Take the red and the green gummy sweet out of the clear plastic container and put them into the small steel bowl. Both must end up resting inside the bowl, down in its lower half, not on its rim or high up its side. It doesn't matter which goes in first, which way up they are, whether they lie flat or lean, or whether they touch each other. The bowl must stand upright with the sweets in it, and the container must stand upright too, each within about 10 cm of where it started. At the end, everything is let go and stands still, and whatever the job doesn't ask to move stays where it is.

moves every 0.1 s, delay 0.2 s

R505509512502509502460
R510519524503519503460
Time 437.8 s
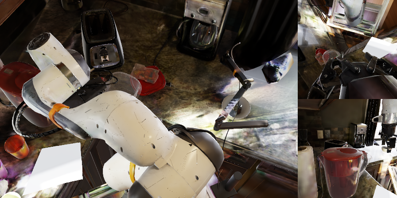C557 R454731387527596496425518436088e518650303

R516532540505531505460
R521541551506540506460
R524545558506544507467
R524545560506546507477
R524541561506547508487
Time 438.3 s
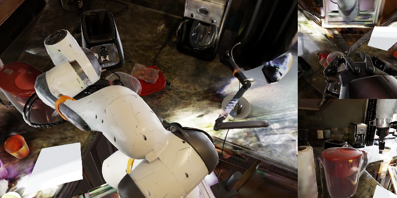C557 R459741400519598495407516467045e512647306

R523538563506548508500
R523532565506548509500
R523528567506548509500
R519520559504541508500
R514514552503534507500
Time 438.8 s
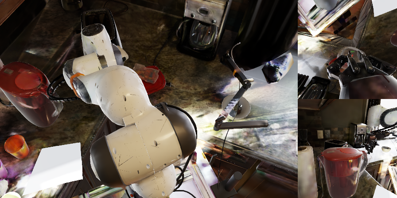C557 R469754423506600497404506526032e501642318

R506507536501522504500
R500503522501513503500
R497500513500507502500
R497498508500505502500
R497497506500504501500
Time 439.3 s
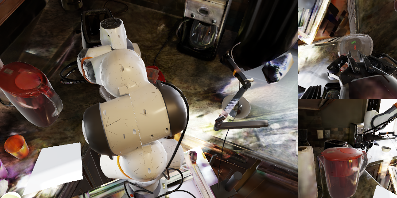C557 R473759435501600499414501551032e497639329

R498497506500503501500
R498498505
R499500503
hold
hold
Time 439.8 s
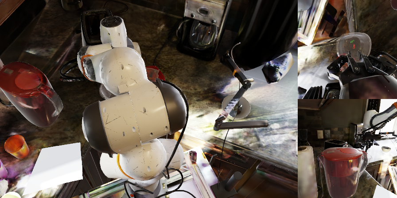C557 R473758436500600499415500553032e497639330

hold
hold
hold
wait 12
R500513500502498501519
R499526501504496501519
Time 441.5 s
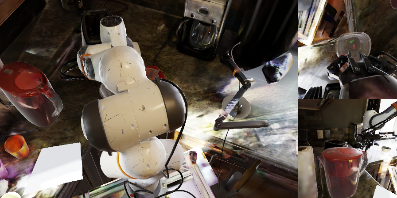C557 R473758437500600499415500553032e496639332

R498544503507494502516
R496557505509492502507
R496559504507493501500
R496555504504495501500
R496546505502496500500
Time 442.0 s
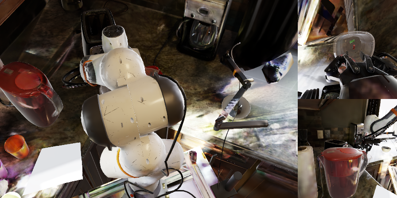C557 R473770437498600505414496550051e496639337

R498540506502496500500
R499528506502496500500
R500518505502496499500
R501510504502496499500
R502505505503496499500
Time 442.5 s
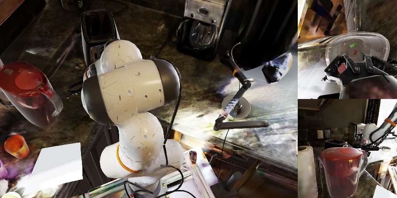C557 R471782437497600505413495550051e494639348

R502503505503496499500
R502503505503496499500
R502504503502497499500
R502504501
R501504499
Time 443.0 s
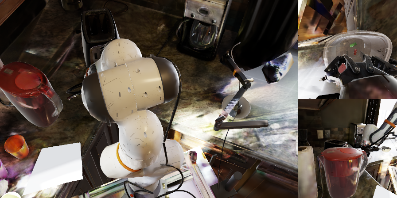C557 R471783439497600507412494547051e494639350

R501502499
hold
hold
hold
hold
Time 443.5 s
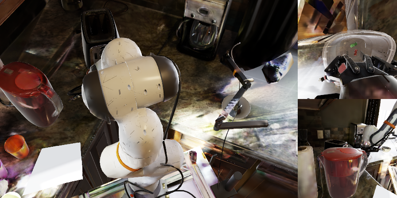C557 R471784439498600507412495547051e494639351

R501503500
R501506501
R500509501
R500512502
R500511502
R499510502
R499508501
R499507501
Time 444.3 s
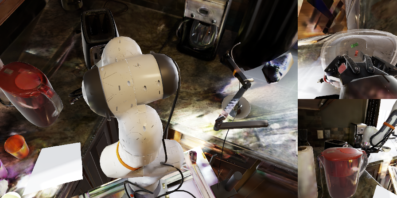C557 R472787439498600508411494546051e494640353

R499507500499502500460
R499508500499502500460
R499508499499502500460
R498507498498502500462e499502508
R500500500500500500500
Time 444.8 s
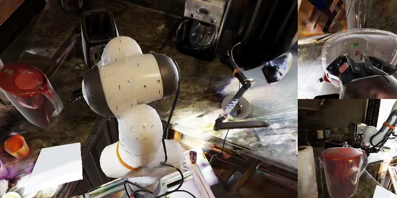C557 R472786440498600509411494545028e494640354

R500500500500500500510
R500500500500500500519
R500500500500500500519
R500500500500500500512
hold
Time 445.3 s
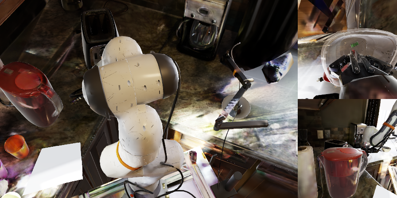C557 R472786440498600509411494545027e494640354

hold
hold
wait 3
R499500499500500500472
R499500499500500500472
R499500499500500500475
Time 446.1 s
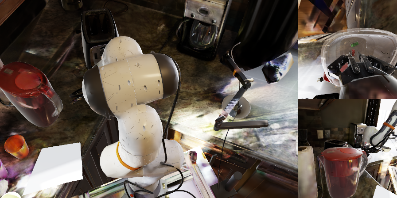C557 R473786440498600509411494545025e494640354

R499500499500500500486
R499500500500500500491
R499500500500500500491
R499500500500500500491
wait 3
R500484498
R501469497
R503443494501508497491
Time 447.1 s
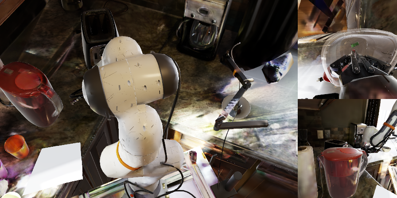C557 R472786440498600509411494545009e494639350

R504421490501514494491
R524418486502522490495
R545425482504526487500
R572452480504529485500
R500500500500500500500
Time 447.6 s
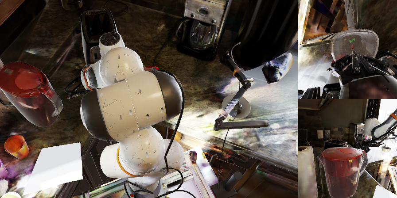C557 R478763438508599512421499561000e495639334

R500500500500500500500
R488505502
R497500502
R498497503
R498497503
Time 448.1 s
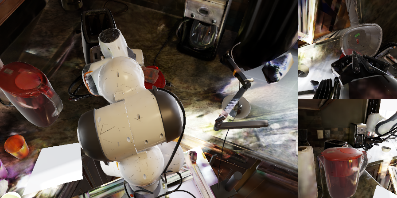C557 R481761437511599513422500562000e495640326

R483500504497491505536
R469503505494481508536
R465522507494480509533
R469540509494485507524
R480551509496491505514
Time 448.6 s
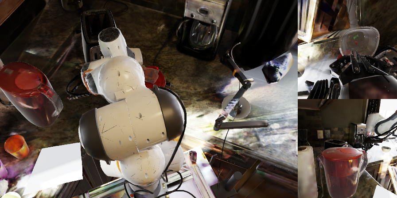C557 R476762438505599511415499552022e495639330

R488555509496495504505
R493550508497498503500
R496543507498499502500
R499528506
R501515506
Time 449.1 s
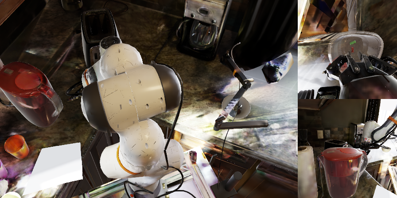C557 R471779439501600508411497546036e494639345

R502505506
R503500507
R503499507
R503500505
R502501503
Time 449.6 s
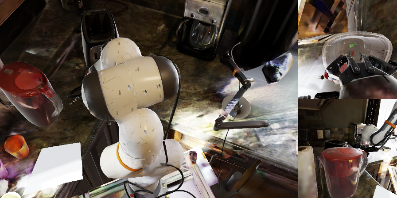C557 R471783440500600508411496546036e494639351

hold
hold
hold
hold
hold
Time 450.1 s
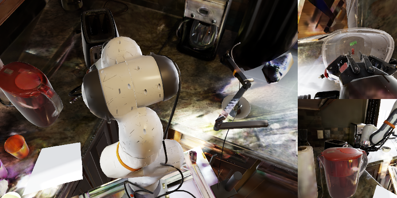C557 R472783441500600508411497546036e494639352

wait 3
R501503499
R501506498
R502508497
R502510497
R502510496
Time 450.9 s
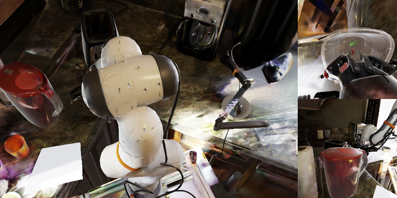C557 R471784441500600508411497546036e494640353

R502509496
R501507496
R501505496
R501503496500500500464
R501503496500500500464
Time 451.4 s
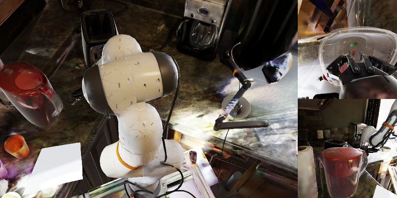C557 R472786441500600508411497546036e493640355

R501503496500500500467
R500503495500500500477
R500503495500500500487
R500503495500500500491
R501503495500500500491
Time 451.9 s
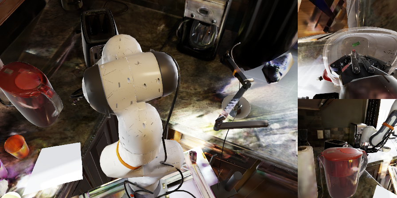C557 R472786441500600508411496546009e493640355

R501503495499500500491
R501503495
R501503495
R501503495
R501503495
R500487495
R500471495
R500443494500507497491
R500417493502513494491
R519411490504521491491
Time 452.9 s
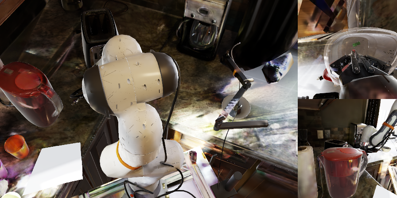C557 R473784441501600507411498546009e494640350

R539415485505526489491
R567442481505529487491
R585467480505530486491
R592487479505530485491
R593496478505531485491
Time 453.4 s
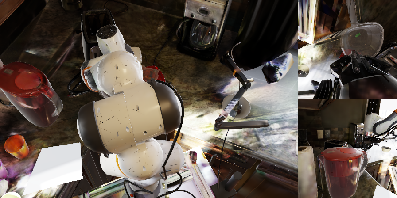C557 R487760438516598510428505569009e493639329

R591498479505531486491
R590497481505530486491
R589496484506530486491
R589497486507529486491
R588498488507529486491
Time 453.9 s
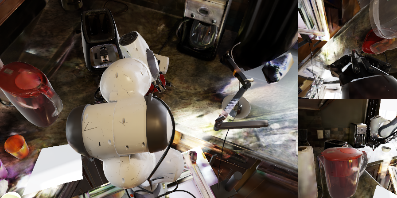C557 R523762430537593504460512591009e488640326

R587501489507529487491
R587502491507529487491
R589502495507529487491
R588502498507529487491
R587503500507528488491
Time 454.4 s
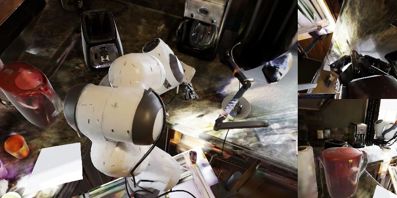C557 R557763422553584493496510599009e488640336

R573502503505524490491
R561501504504520492491
R540497507502514494491
R524494508501509495491
R514491508501505496491
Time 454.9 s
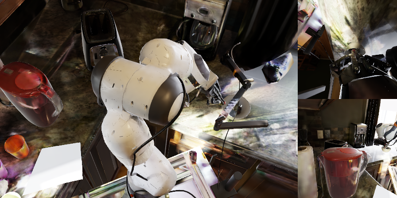C557 R582766419558579483523503597009e498639349

R510489506501504496491
R509488504500503496491
R509488504500503496491
R507490504500502497491
R504494503
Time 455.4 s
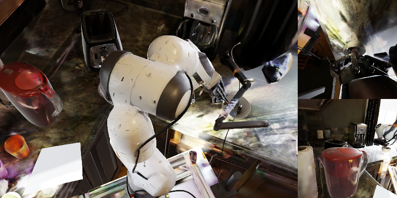C557 R585765420560578481527502596009e501639352

R501498502
hold
R499502500
R499501500
hold
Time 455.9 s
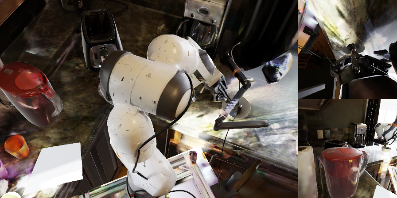C557 R586764421560577481528502596009e502639352

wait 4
R507507498500499501491
R514514497501497501491
R521521496501496502491
R524527498502495504491
R523529499502495505491
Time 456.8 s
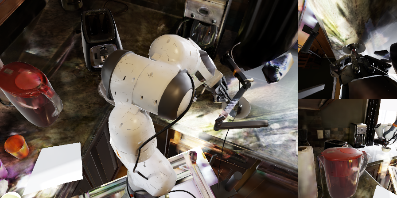C557 R588766420562576481526503596009e504640354

R522528500503495505491
R518524502503497504491
R514521502503498503491
R511518503503498503491
R510517503503498502491
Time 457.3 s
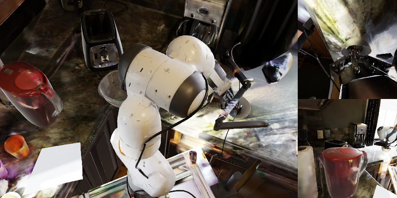C557 R596774418561578483522504597009e512642358

R510517502504499502491
R509517502504499503491
R506513502504499503491
R504509503503499503491
R501506503503499503491
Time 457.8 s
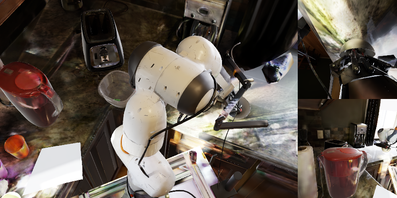C557 R599779417561578483522504597009e516643360

R500504503503499503491
R499503503503499503491
R499503502503499503491
R499503501503499502491
R499502500
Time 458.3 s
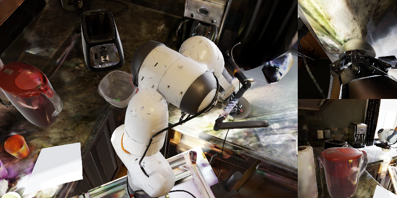C557 R600779418560578484522503598009e518644361

R499502500
R498501500
R498500500
R498500499
hold
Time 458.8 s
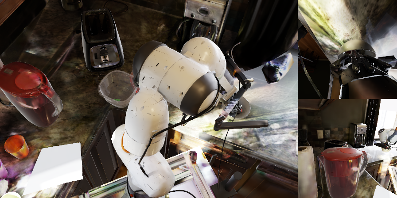C557 R600780419559580486521501598009e518644361

R499500498
hold
hold
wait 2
R500499500500500500514
R500499500500500500512
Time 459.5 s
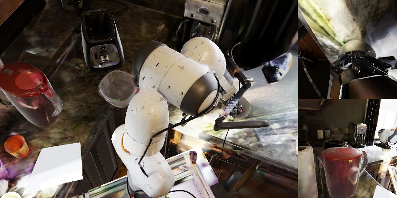C557 R600780418559580486521502598009e518644361

R500499500500500500512
hold
R493490502
R486481503
R478471505
